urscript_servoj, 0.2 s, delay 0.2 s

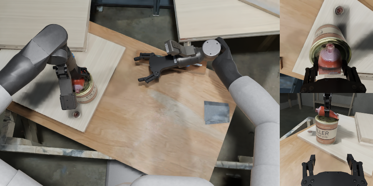R joints 72 14 -99 -39 74 -23 71, 478 75 132, -22 95 -21, 97 24 8, 72. L joints -126 51 134 -95 -3 -47 -68, 420 287 162, 4 1 -100, -13 99 0, 52. Camera 105 56 1044, 30 1 -96, 4 -100 0
servoj([1.2533, 0.2420, -1.7209, -0.6832, 1.2916, -0.4038, 1.2376]) # right
rq_move(2) # right
servoj([-2.2074, 0.8924, 2.3320, -1.6628, -0.0528, -0.8181, -1.1802]) # left
rq_move(72) # left

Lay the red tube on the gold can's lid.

rq_move(0) # right
servoj([-2.1897, 0.8982, 2.3332, -1.6685, -0.0288, -0.8033, -1.1623]) # left
rq_move(0) # left
